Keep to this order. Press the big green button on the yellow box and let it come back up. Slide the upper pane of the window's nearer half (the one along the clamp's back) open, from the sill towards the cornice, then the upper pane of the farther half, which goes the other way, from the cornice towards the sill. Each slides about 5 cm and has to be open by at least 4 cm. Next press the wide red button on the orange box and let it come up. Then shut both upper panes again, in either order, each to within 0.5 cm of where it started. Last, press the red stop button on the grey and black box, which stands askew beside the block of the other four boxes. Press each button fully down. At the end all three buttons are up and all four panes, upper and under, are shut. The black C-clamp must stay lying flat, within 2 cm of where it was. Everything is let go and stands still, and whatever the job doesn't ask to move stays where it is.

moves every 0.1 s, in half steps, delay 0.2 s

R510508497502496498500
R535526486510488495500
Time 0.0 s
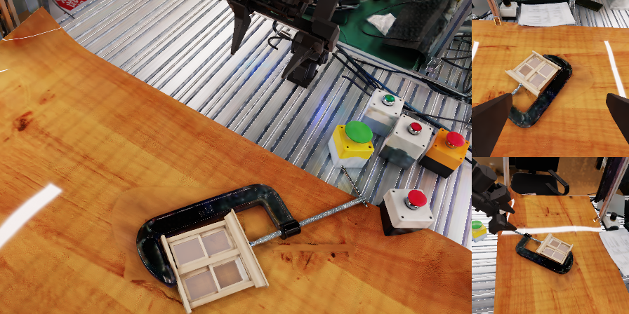C552 R520602373462564434413499549086

R568550477519478492500
R604574476529466487500
R629588485539458486500
R647596502545454488500
R653596521547450491500
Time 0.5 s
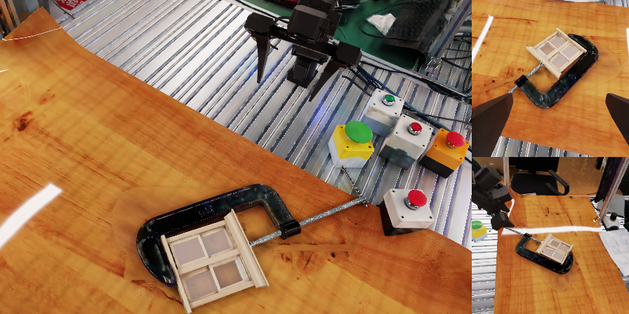C552 R536613369479577439405499532086

R649590542548450495500
R634580557546450499500
R613568567543456504500
R587554566537462506500
R560538554527472507500
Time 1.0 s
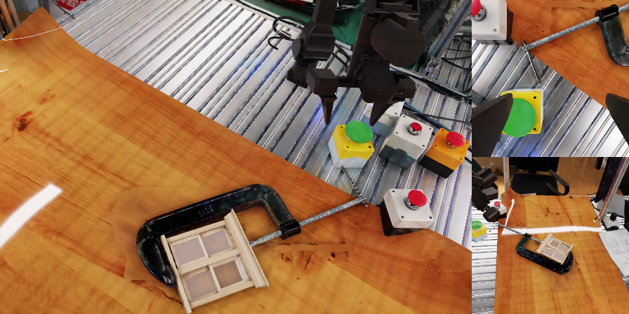C552 R572635377503596472401500489086

R533520533517484504500
R513508513506494501500
R502500502
hold
hold
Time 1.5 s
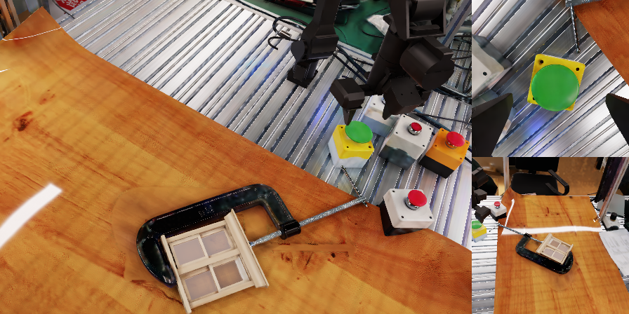C552 R584642387503599489404499472086

hold
R500502500500500500460
R500506500500500500460
R502508500500500500460
R500508500500500500460
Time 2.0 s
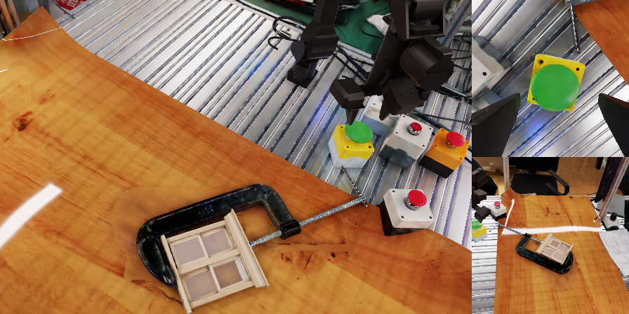C552 R583643387503599489404499472050

R502508502500498500471
R502508500500500500483
R502508500
R502508500
R502508500
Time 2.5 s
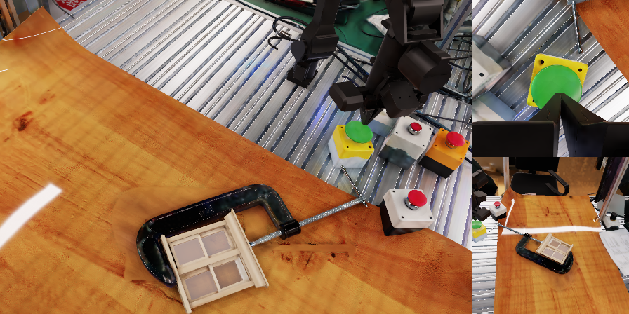C552 R584645387503599489404500472000

R502508500
R502508500
R500508500
R502508500
R502508500
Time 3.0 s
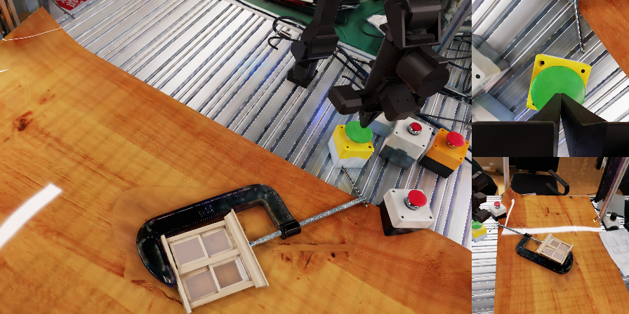C552 R584647387503599489404500472000

R502508500
R502508500
R500506500
R500506500
R500508498
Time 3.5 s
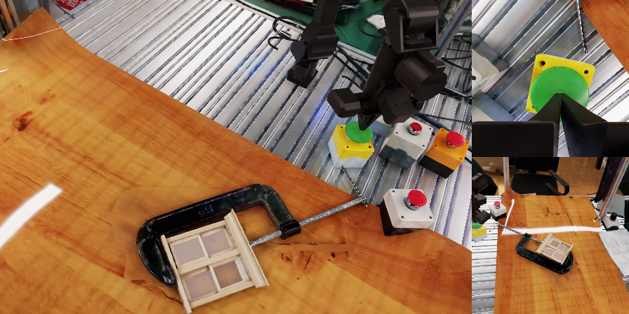C552 R584649387503599489404500472000

R502508498
R502508500
R500508500
R500510500
R500508500
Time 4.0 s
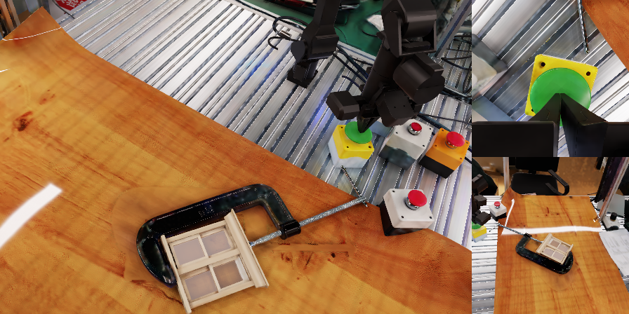C552 R584651387503599489404499472000

R500500500
hold
R500500500
hold
R500470500
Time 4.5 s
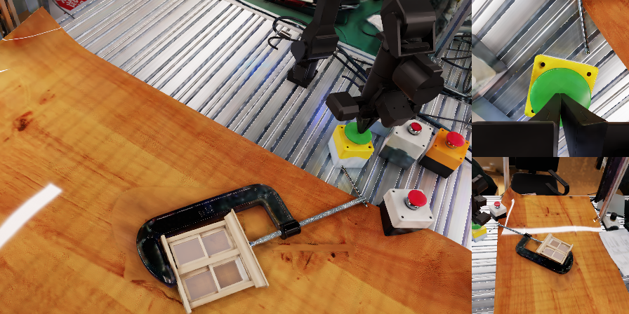C552 R584651387503599489404499472000

R500440500
R500454498
R500484502
hold
hold
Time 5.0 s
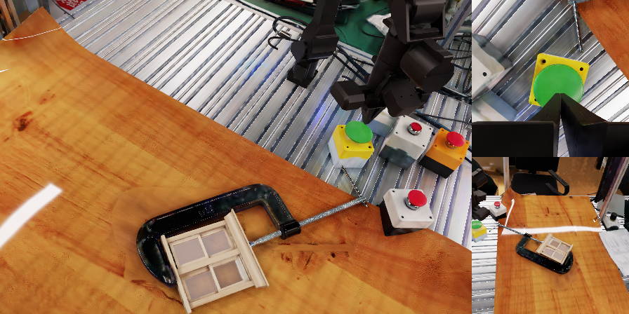C552 R584644387503599489404499472000

hold
R497500488498502498500
R489500451493506495500
R472504404487512491500
R448506358481518488500
R411514330475522486500
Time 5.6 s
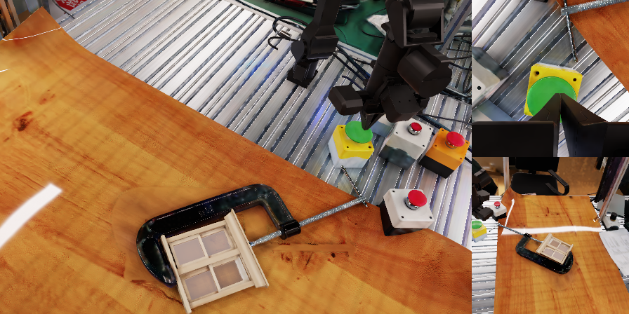C552 R582644381504599486403501475000

R369520316469524489500
R328532322467526493500
R293538342466526497500
R270546374466524501500
R272546410469522507500
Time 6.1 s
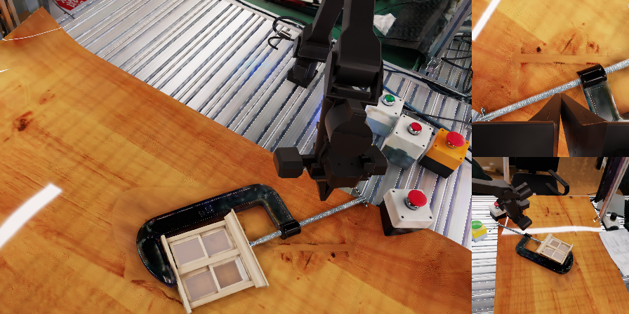C552 R551651339507592462400506495000

R296542446475518509500
R338534472481514508500
R402522490488508505500
R461508496494504503500
R496500498
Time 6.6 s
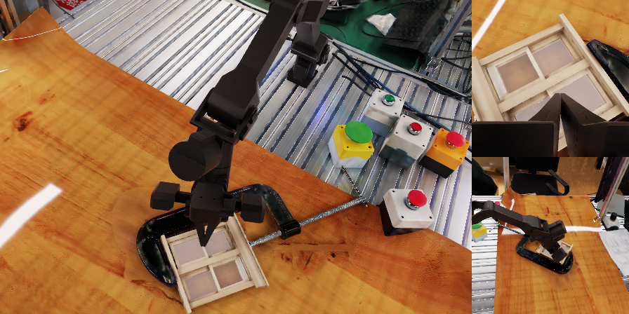C552 R502663323495582443401502511000

R504498498
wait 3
R500504500
R498506500
R496508500
R498510500
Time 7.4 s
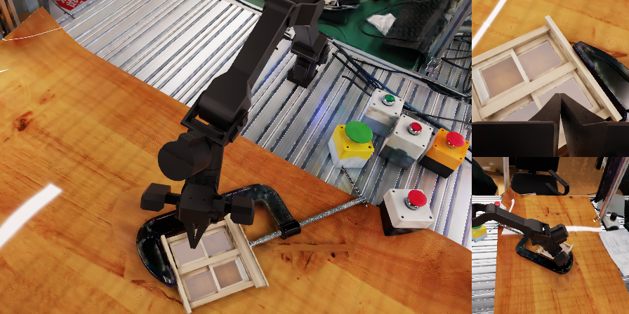C552 R500664323495581442401502512000

R500510500
R498510500
R498508500
R500510500
R500508500
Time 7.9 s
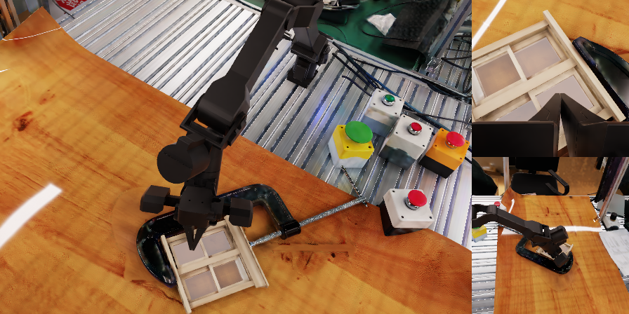C552 R500666323495581442401502512000

R500508500
R500510500
R500510500
R498510502
R502510500
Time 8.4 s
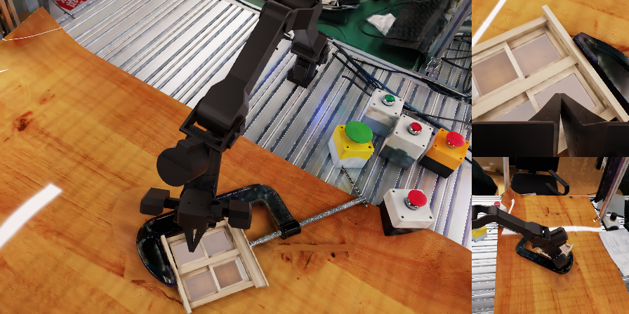C552 R499668323495581442401502512000

R500500500
R500500500
hold
hold
R511504505
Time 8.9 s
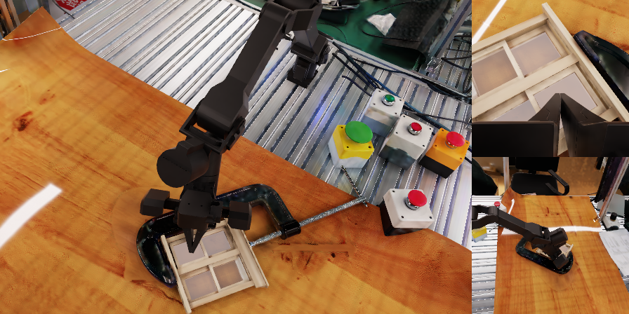C552 R499668323495581441401502512000

R521504510
R527504513
R527504513
R523504512
R523504512
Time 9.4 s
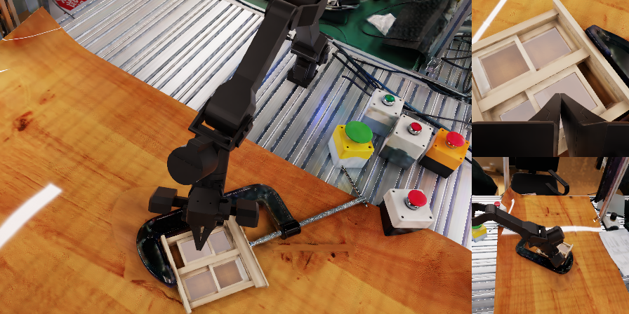C552 R503668324494581441401501511000

R523502510
R523504510
R519504510
R517504510
R519504508
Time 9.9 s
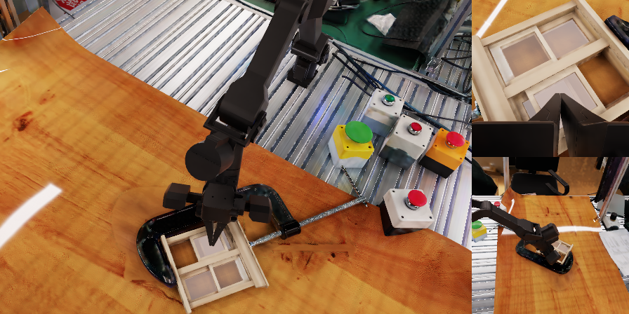C552 R509668327494581441401501511000

R515504507
R511504505
R506480503
R504456504
R502464500
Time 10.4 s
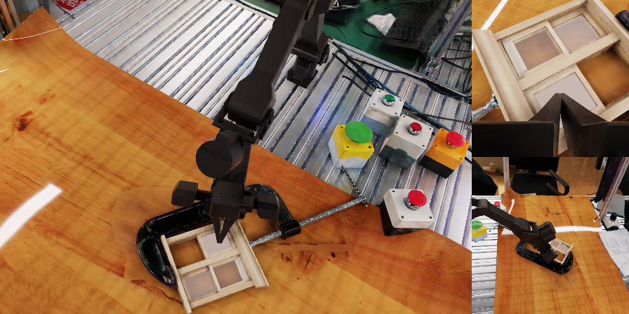C552 R512668328494581441401501511000

R500484498
hold
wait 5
R499500490
R501502466
R504504437
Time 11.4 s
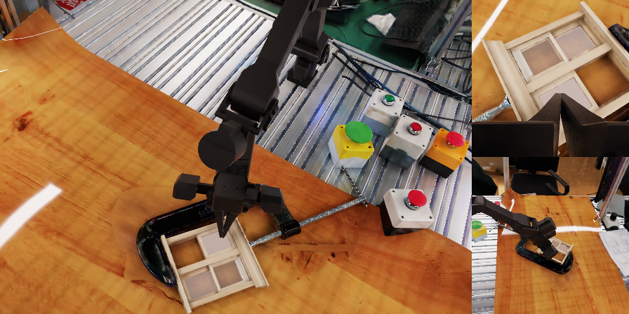C552 R512663328494581441401501511000

R511508425
R511510431
R510510455
R504506481
R502502496
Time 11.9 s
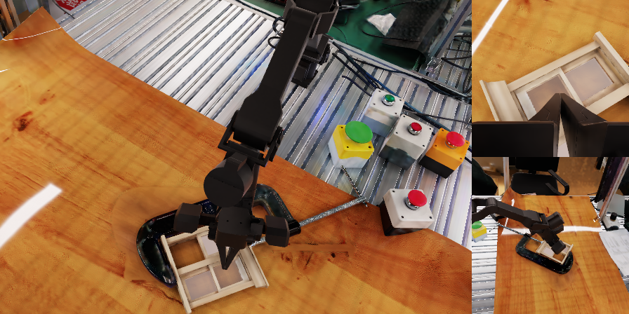C552 R514665313494581442401501511000

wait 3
R500504500
R500508500
R500510502
R500512502
R500510500
